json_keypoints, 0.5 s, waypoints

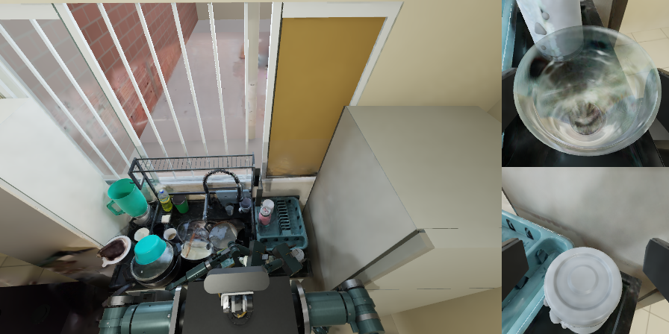R 296 -320 350, 40 -75 -52, -88 -47 0, 80. L 283 -166 254, -16 -76 -62, -98 21 0, 79. Camera -73 -21 1544, 65 -4 -76, -6 -100 1
{"right": {"points": [247.8, -229.3, 412.4, 340.2, -296.3, 350.1, 252.0, -343.5, 350.4]}, "left": {"points": [302.4, -74.2, 328.8, 234.4, -155.8, 254.1, 331.4, -176.2, 253.9]}}

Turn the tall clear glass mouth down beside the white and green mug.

{"right": {"points": [248.0, -229.6, 410.6, 339.9, -296.1, 347.1, 251.8, -343.5, 347.9]}, "left": {"points": [301.6, -76.0, 324.7, 257.8, -162.7, 250.0, 306.4, -172.9, 249.9]}}
